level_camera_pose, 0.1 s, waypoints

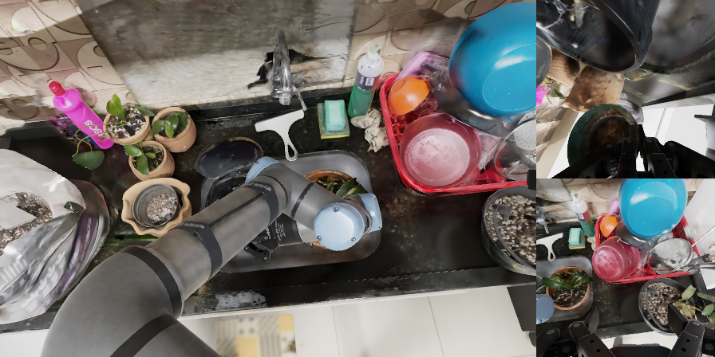R 386 481 208, 4 89 45, 100 -3 -3, 87. L -136 765 206, -94 35 -5, 20 39 -90, 7. Camera 895, -6 91 41, 100 7 0
R596620302504589545600497497087 L466691302406535495520539410007

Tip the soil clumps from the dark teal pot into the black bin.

L462692297414550495542564436000
